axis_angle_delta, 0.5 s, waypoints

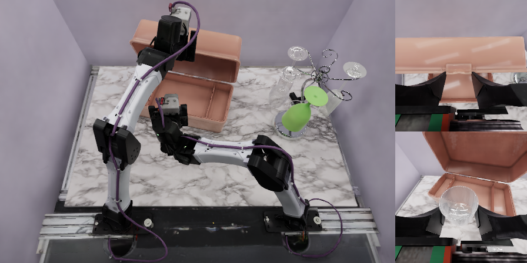R 363 137 206, 99 6 -9, 6 -100 0, 68. L 541 89 326, 88 -24 -41, -26 -97 0, 69. Camera -164 56 955, 50 -2 -87, -2 -100 2

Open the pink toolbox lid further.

right position: -0.2 0.0 0.8; rotation: -0.80 0.09 -0.60 1.2; gripper: 2.8
left position: 0.6 0.0 0.7; rotation: -0.10 -1.00 0.00 2.3; gripper: 2.8
